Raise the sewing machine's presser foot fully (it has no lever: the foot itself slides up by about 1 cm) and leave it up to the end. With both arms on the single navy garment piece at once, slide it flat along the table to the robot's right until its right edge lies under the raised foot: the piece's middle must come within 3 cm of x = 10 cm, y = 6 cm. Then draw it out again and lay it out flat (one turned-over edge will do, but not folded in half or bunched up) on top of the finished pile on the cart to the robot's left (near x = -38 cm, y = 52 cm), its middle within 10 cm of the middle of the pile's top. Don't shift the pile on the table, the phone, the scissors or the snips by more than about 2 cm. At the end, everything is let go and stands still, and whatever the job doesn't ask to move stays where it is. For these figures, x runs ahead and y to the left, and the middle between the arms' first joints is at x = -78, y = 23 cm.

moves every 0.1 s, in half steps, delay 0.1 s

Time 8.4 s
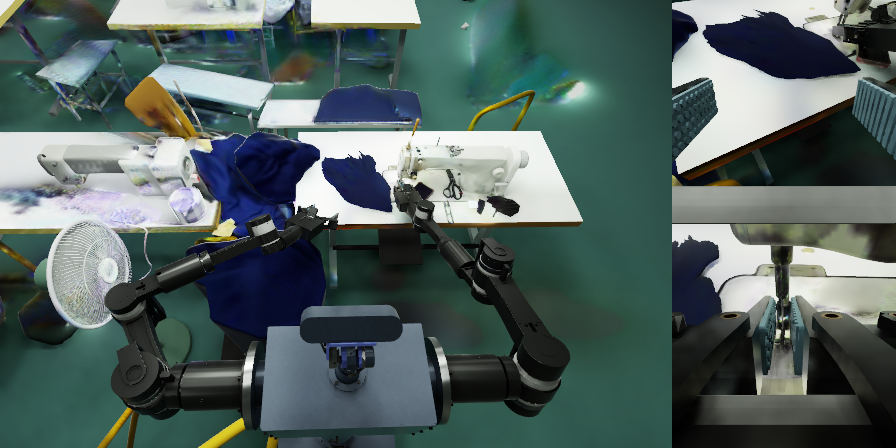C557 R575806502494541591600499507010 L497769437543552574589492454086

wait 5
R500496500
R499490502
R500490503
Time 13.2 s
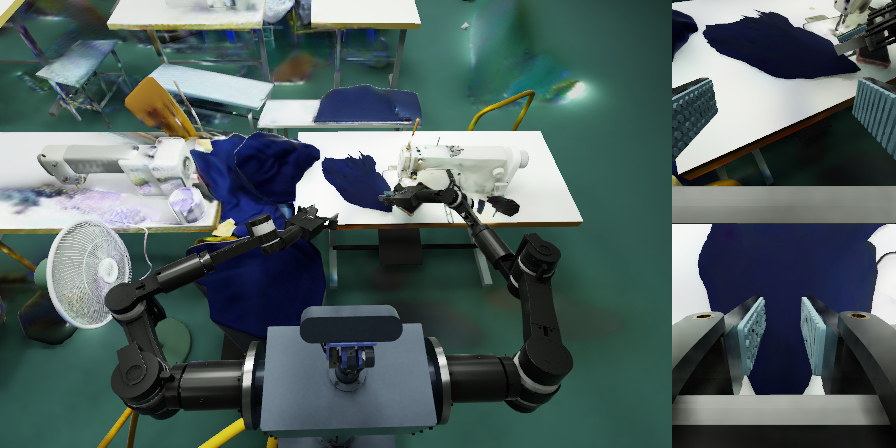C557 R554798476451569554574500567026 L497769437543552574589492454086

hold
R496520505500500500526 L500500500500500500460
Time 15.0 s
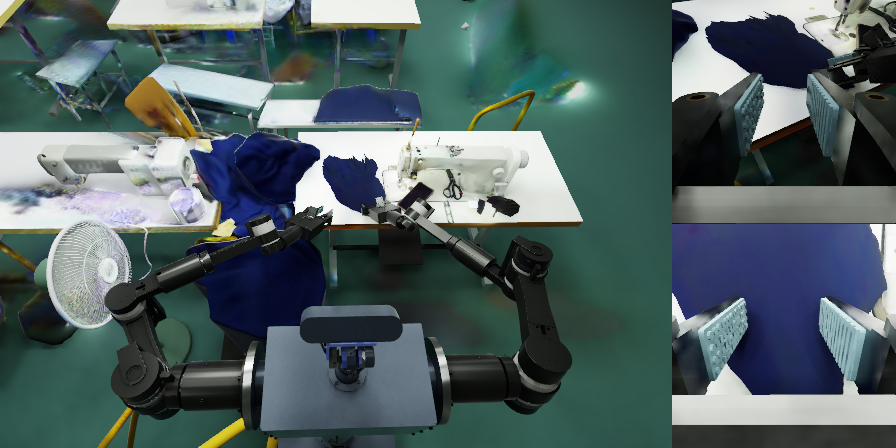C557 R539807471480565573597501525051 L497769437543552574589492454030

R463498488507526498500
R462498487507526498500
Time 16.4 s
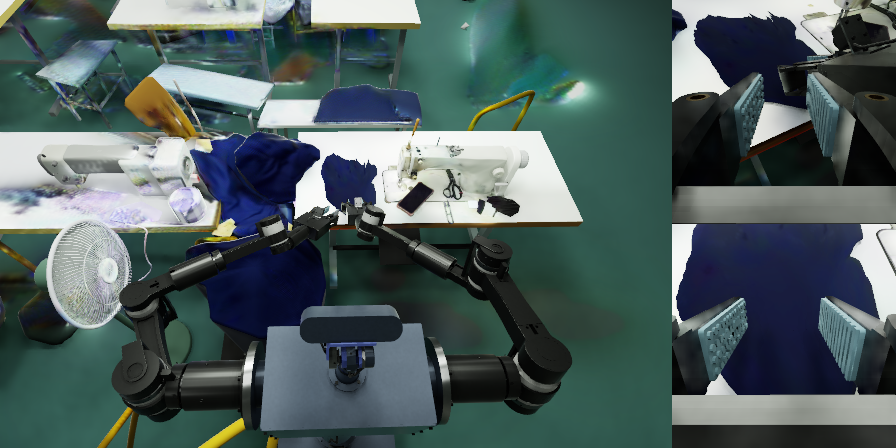C557 R525800472492557581599500511051 L505778443543551574588492454030

R508494532502472501500 L566562530
R503492531502470501500 L566560530500502500500
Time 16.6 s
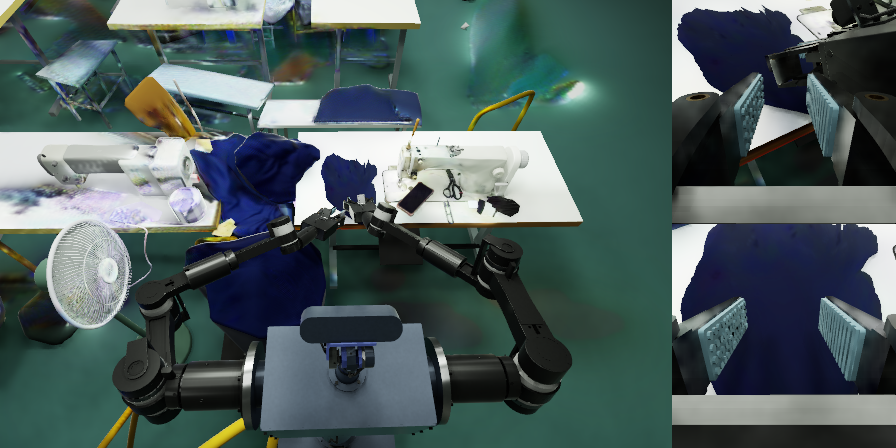C557 R525799475482557580597499522051 L512785447543551574588492454030

R502490530503472503500 L557560531
R505494525502480504500 L549546522
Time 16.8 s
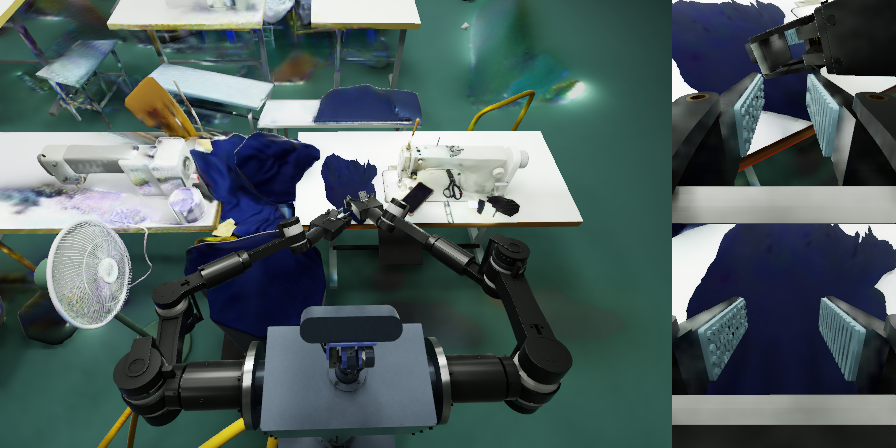C557 R525798479473556578594498534051 L518791451544551574588492453030

R503496518500484503500 L533532517500502500500
R503496513500490503500 L524522509
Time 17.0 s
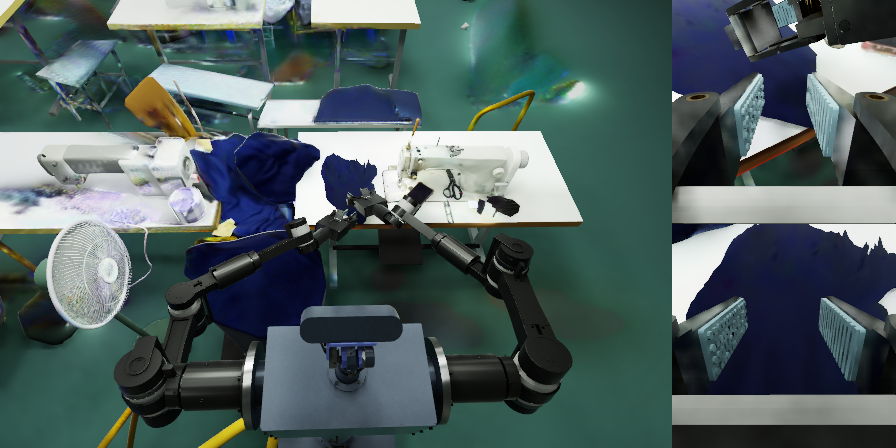C557 R525797481467555577592498540051 L522794452544551574588493453030

R501498508500494503500 L516514505
R502500504 L507506504
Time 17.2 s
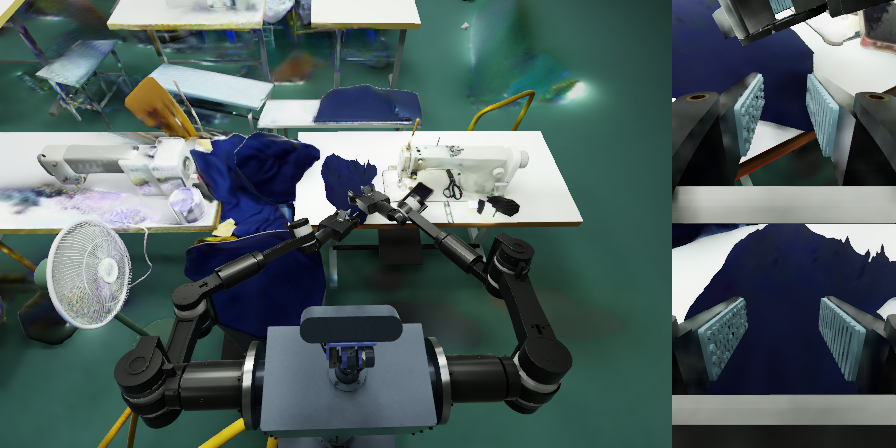C557 R525796482465555576590498543051 L523796453544551573588492452030

hold
hold
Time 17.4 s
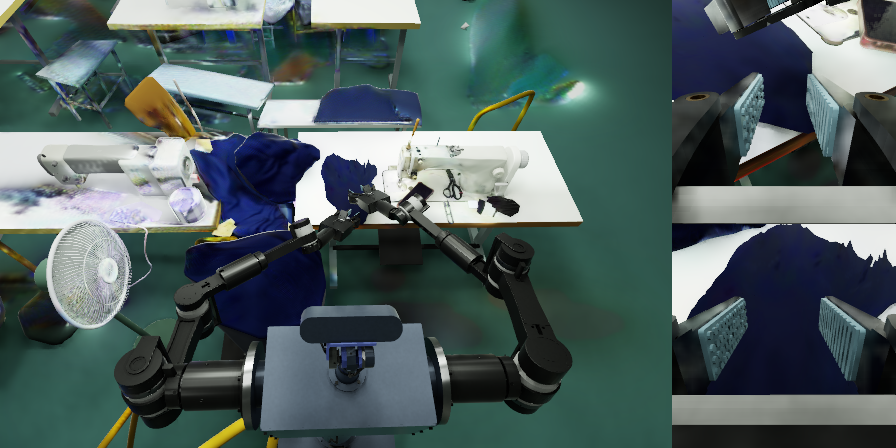C557 R526796482465555576590499543051 L524796453545551573588492452030

hold
hold
R496514499500498500476 L510514500501500498470
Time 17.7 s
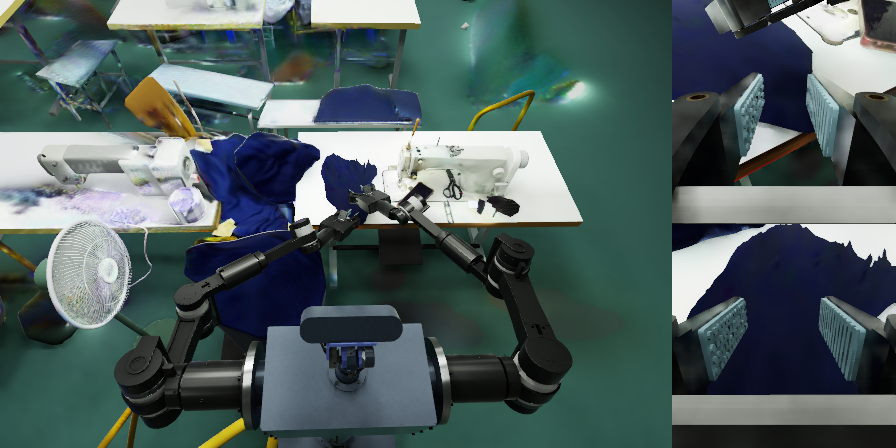C557 R526796482465555576590499543051 L524796453545551573588492452030

R490528500499496502476 L522526502503498500470
R487536500497496500483 L527532502502500501481
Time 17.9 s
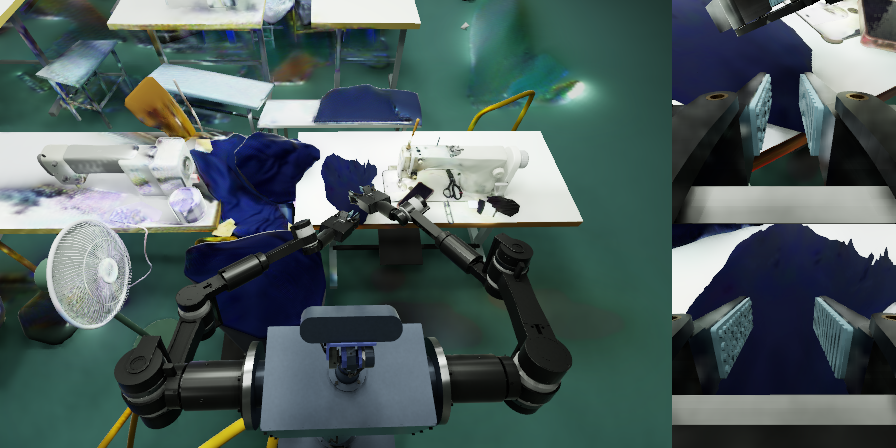C557 R525799483464555575590498544024 L525799454544550574588492453001

R483538499499496502500 L532536502
R487530497 L520528501
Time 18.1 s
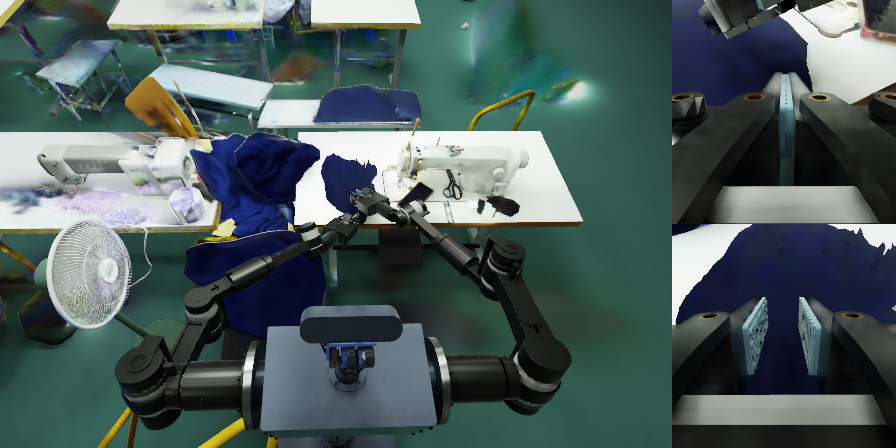C557 R524803483462555575589498546024 L528803454544550574588493453000

R495522496 L513520497
R498516499 L506516499
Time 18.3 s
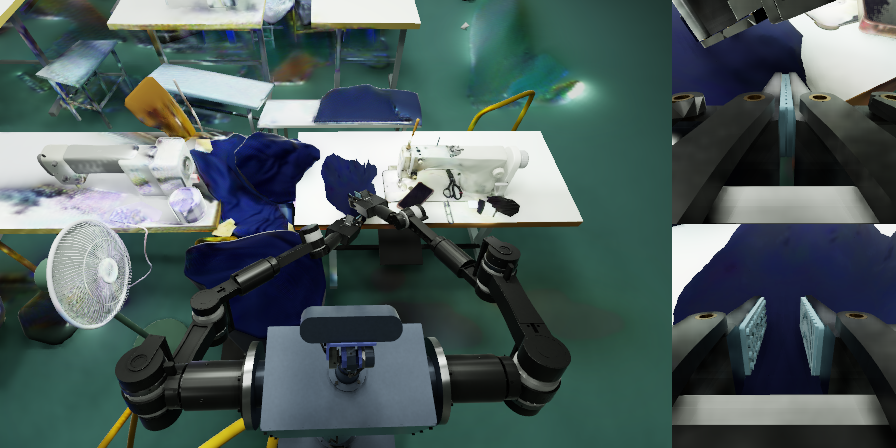C557 R523805482462555574589499546024 L530805454545550574588492452000

R500516500 L503516500
R503510500499504502500 L502510501
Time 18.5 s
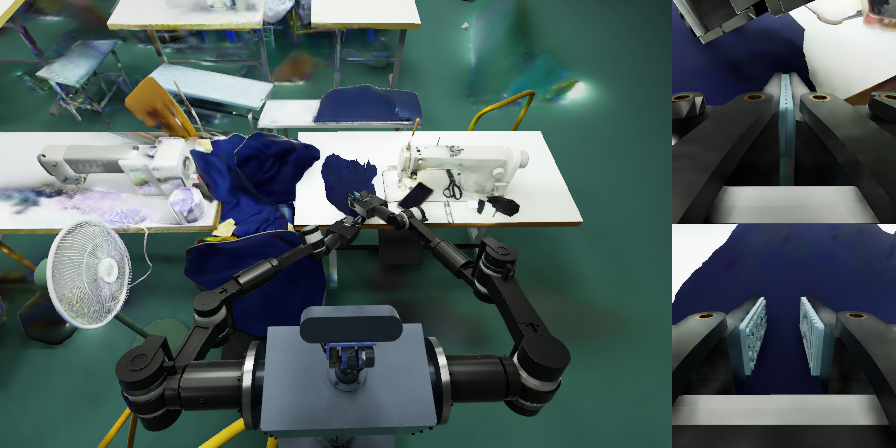C557 R523806483462554575589499546024 L530807454544550574588493452000

R510504500499506502500 L502502501
R516502503501506498500 L503500503
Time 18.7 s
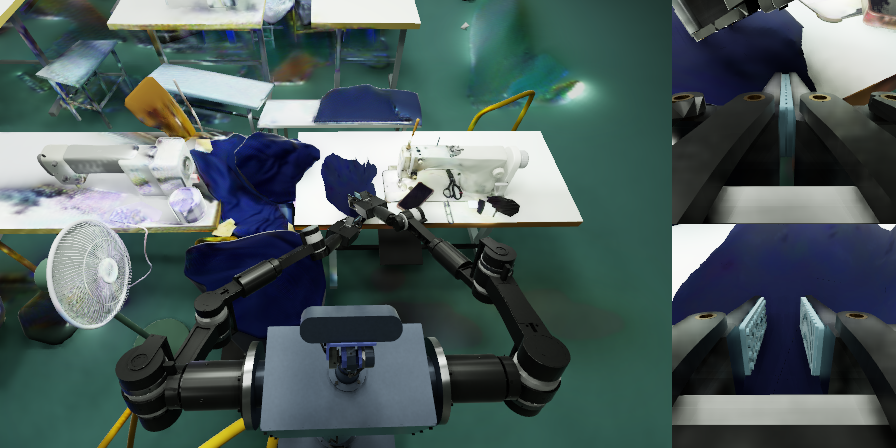C557 R523806483463554576590501544024 L530807454545550574588493452000

R519502502501510498500 L503500503
R523502503503510497500 L502500504
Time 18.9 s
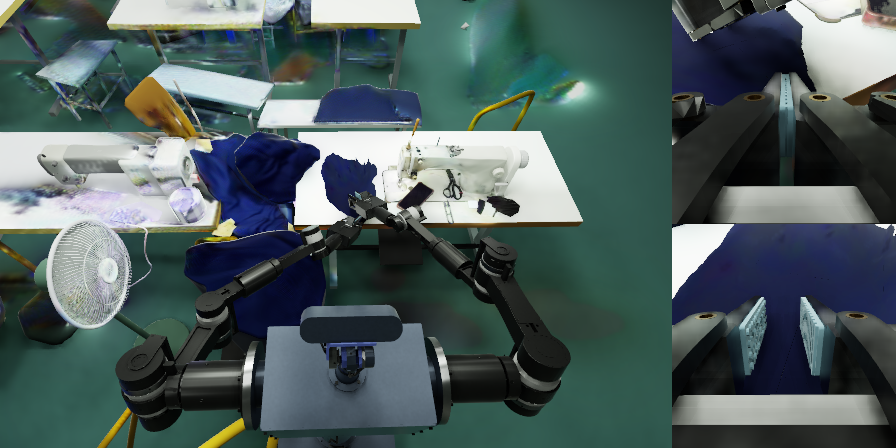C557 R524806483465554577592502540024 L531807454545550574587492452000

R525502505504510495500 L503500505
R527502504504512498500 L503500505501500498500
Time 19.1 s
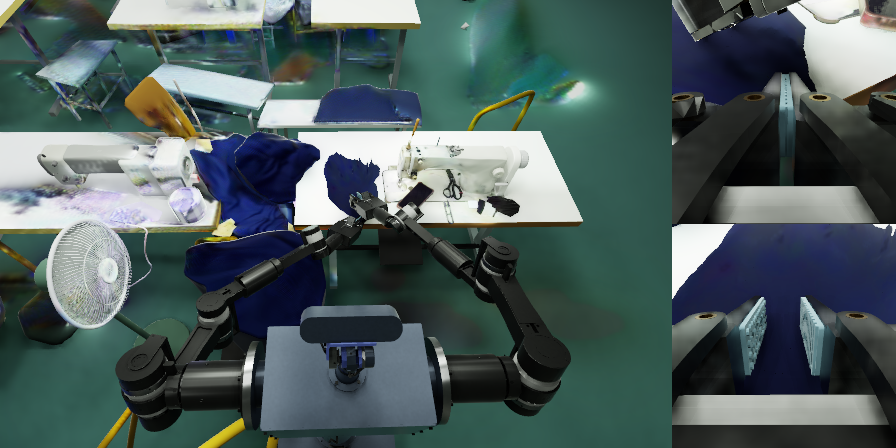C557 R527806483469553579593501536024 L532807455545550574587493452000

R527502504504512498500 L503500505
R529502506504512495500 L503500505
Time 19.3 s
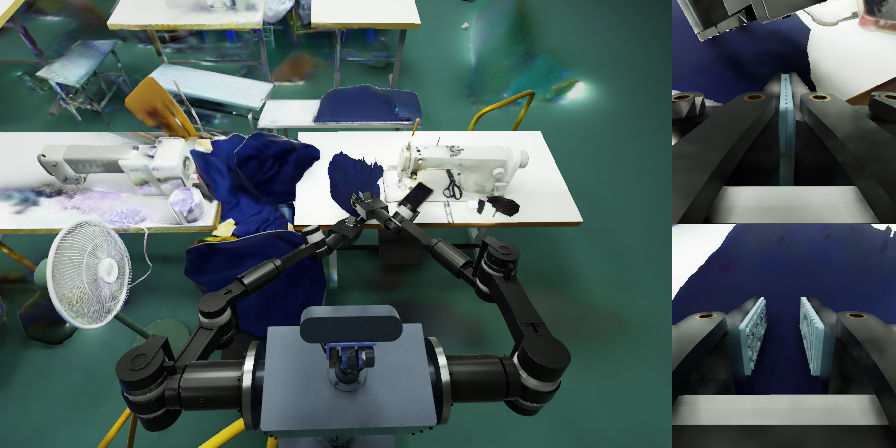C557 R528806484472552581595502532024 L532807455546549574587492452000

R529502506503512497500 L503500505501500498500
R527502504503514500500 L503500505
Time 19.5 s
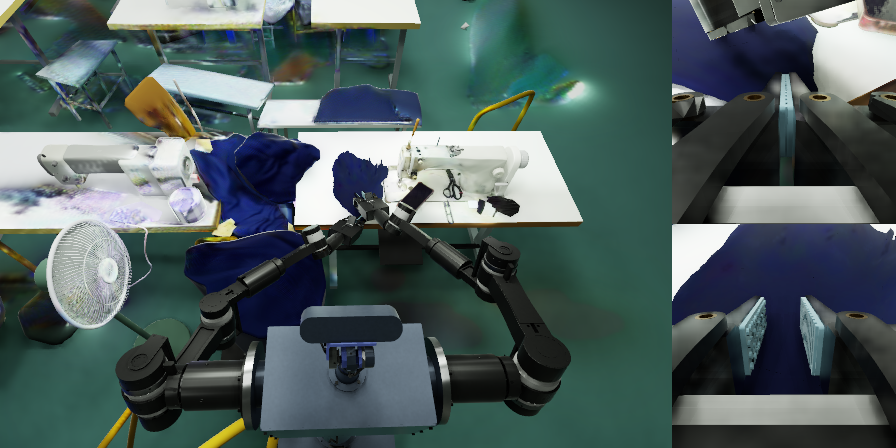C557 R532806484477551583596501527024 L533807456546549574587492452000

R530502504504514498500 L503502505
R527500504503512497500 L505500504501502498500
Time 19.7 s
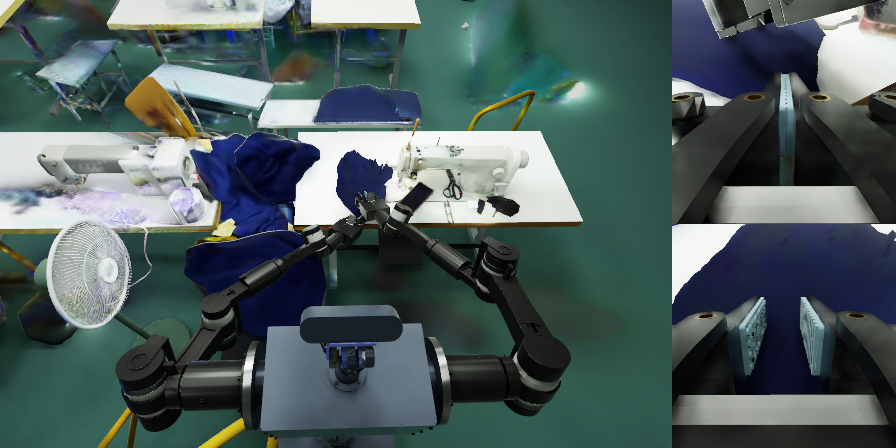C557 R535806485481550585598501522024 L533807456546549574587492451000

R526502503501512498500 L503500505
R523502503503512500500 L501502506
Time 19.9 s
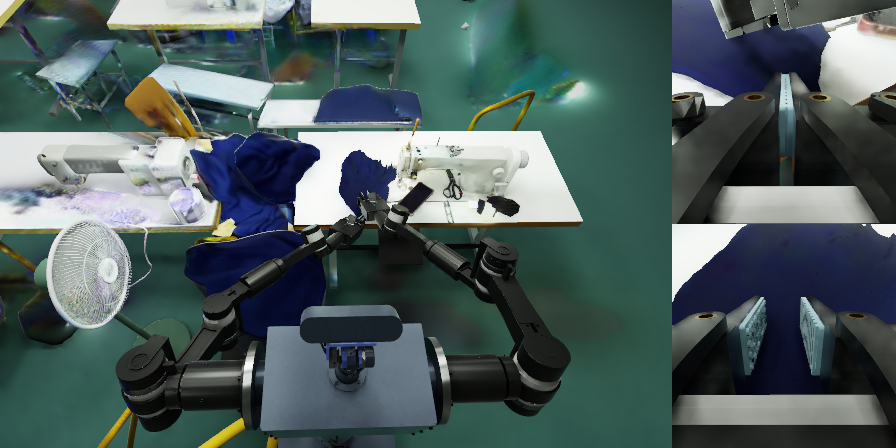C557 R537806485485549586599501517024 L533806457547548574587492451000

R520502504503510500500 L502500504
R517502501501508498500 L503500503
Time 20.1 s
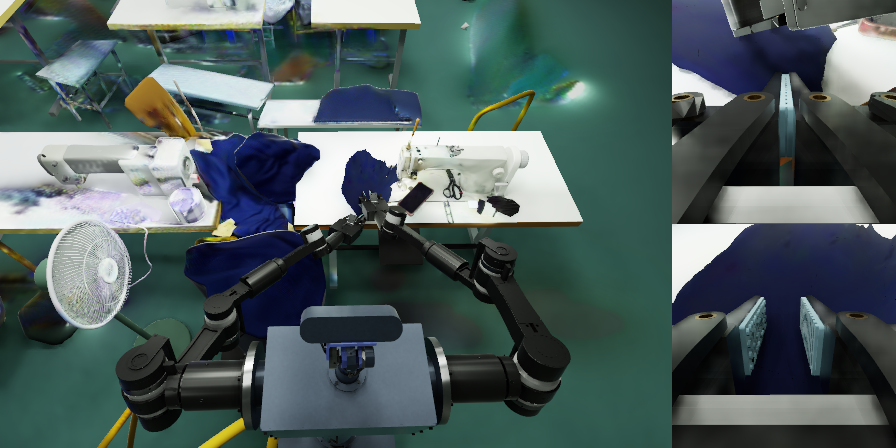C557 R539806486488548587599501513024 L533807458547548574587492451000

R519502502501508498500 L503500503
R512502502
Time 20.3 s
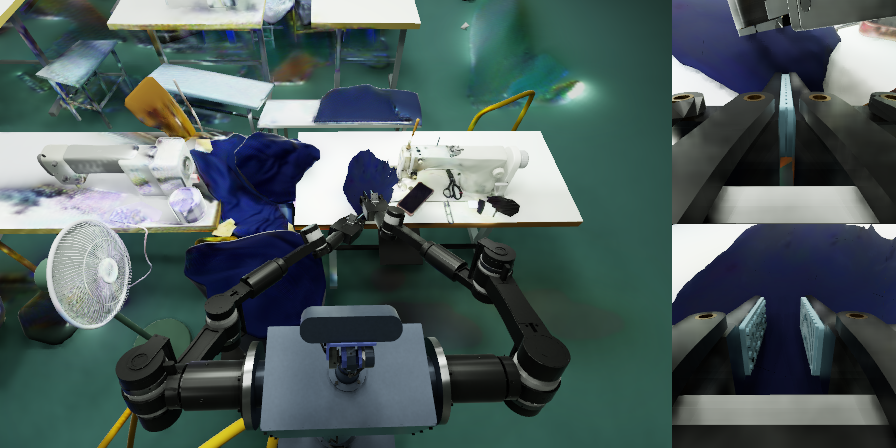C557 R541806486491548587599500511024 L534807458547548574587492451000

R504502501
hold
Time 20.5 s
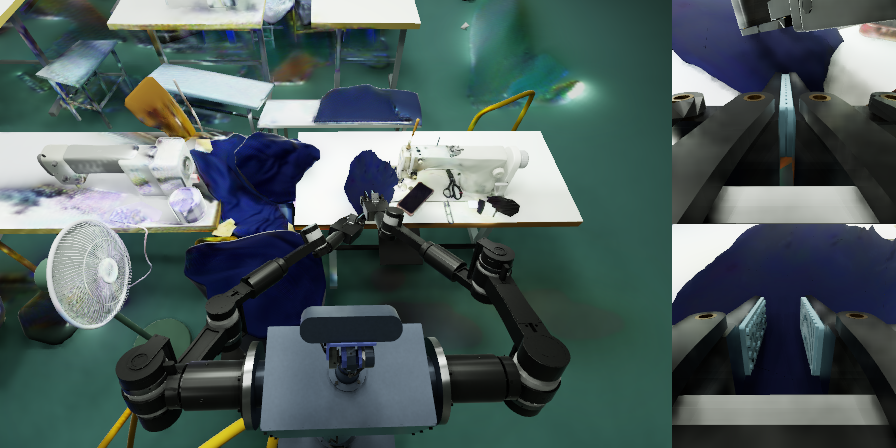C557 R541806486491548587600500510024 L534807458547548574587492451000

hold
hold
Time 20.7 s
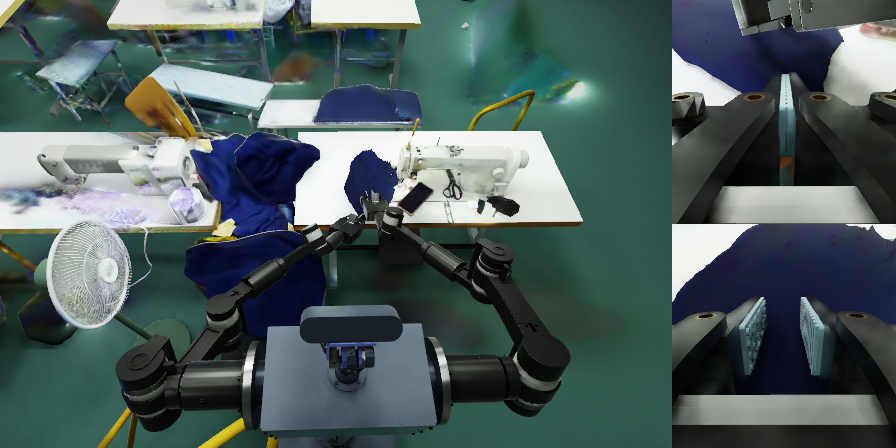C557 R541806486491548587600500510024 L534807458547548574587492451000

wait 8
R508502499500504500500
R513502497
R515502497498504499500 L502500501
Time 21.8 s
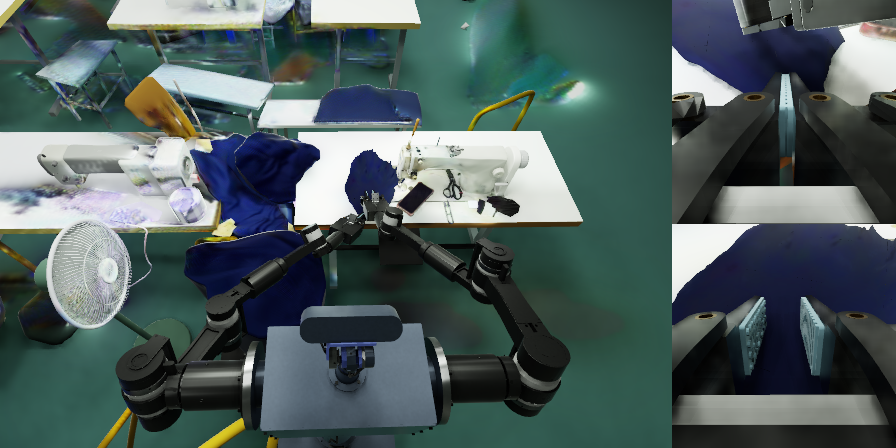C557 R542806486492548588600500509024 L534807458547548574587492451000

R518502497498506499500 L502502501
R511502499
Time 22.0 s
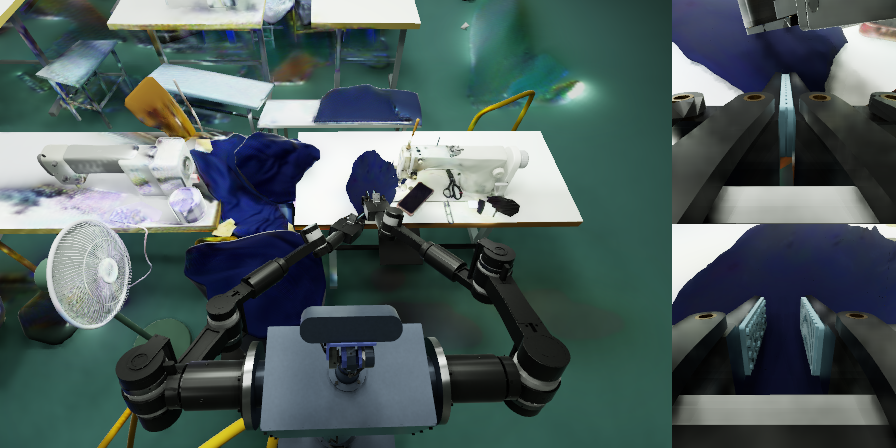C557 R543806486494548587600500507024 L534807458547548574587492451000

R506502499
hold
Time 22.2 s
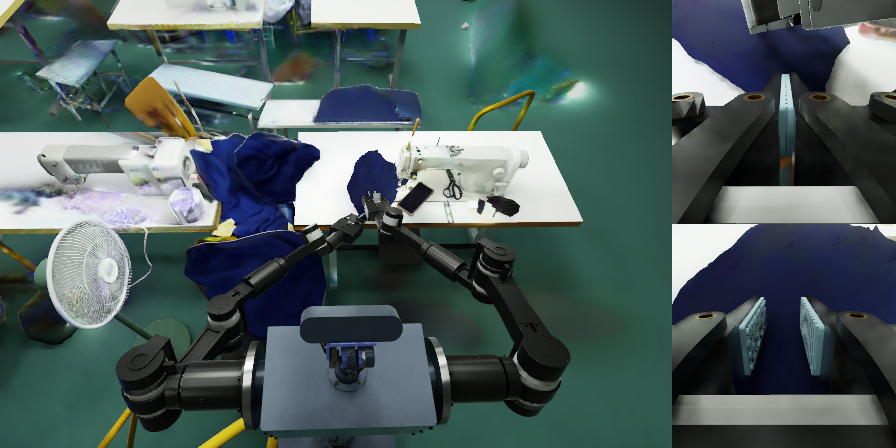C557 R544806486495548587600500506024 L534807458547548574587492451000

hold
hold
hold
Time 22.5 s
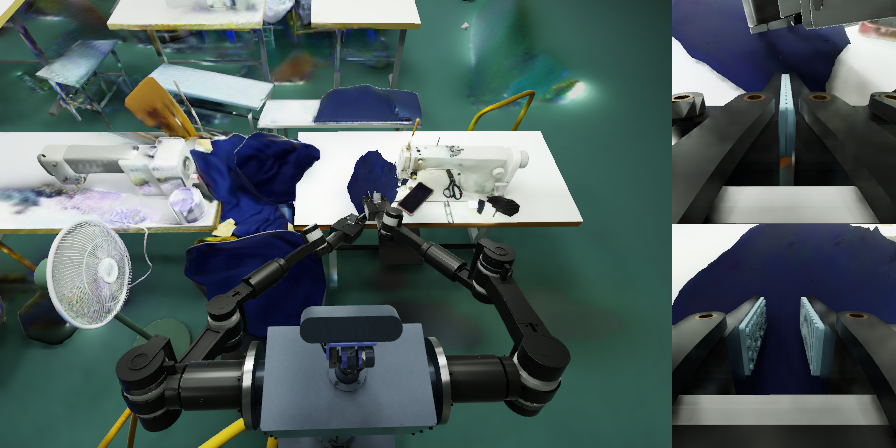C557 R544806486495548587600500506024 L534807458547548574587492451000

hold
hold
L481486492498498499540
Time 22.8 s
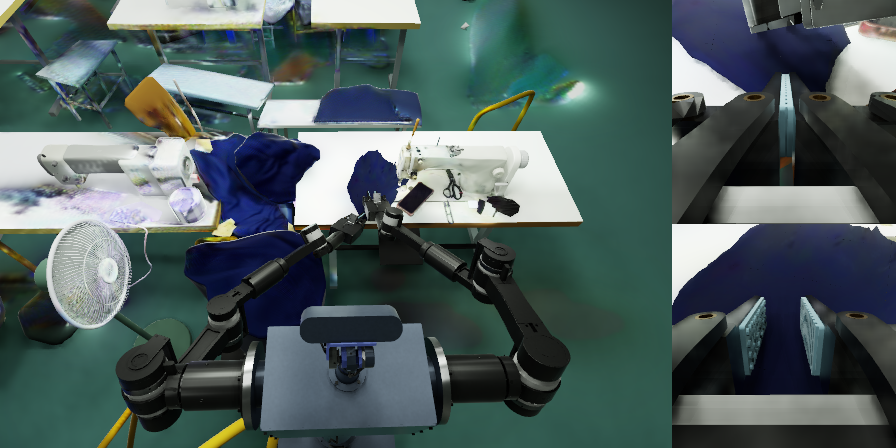C557 R544806486495548587600500506024 L534807458547548574587492451000

L463472485493494496540
L438464465481482482540
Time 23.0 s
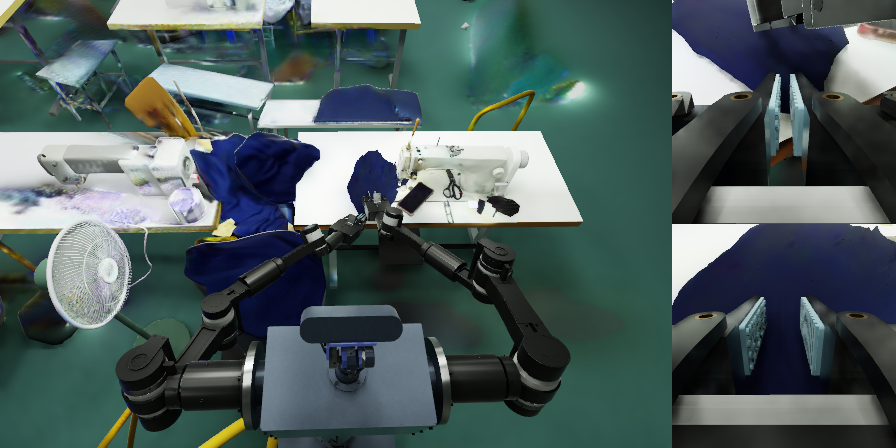C557 R544806486495548587600500506024 L530804456546549574588489453026

L415460449469466465533
R485502496 L413466442464458458520
